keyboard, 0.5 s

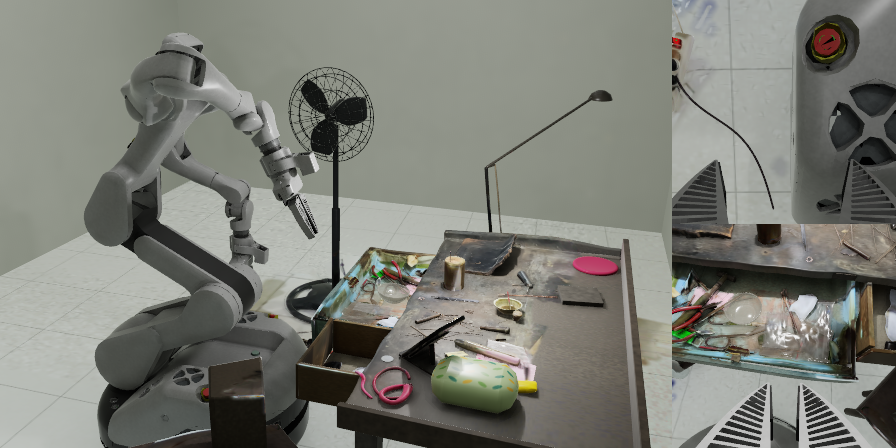R -66 649 1718, 42 91 -9, -22 0 -98, 25. L -328 1087 2211, 0 100 0, -30 0 -95, 119. Base. Camera 791, 0 34 94, 100 0 0

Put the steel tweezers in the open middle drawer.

R> x1 L> x1 B 25 0 0.0
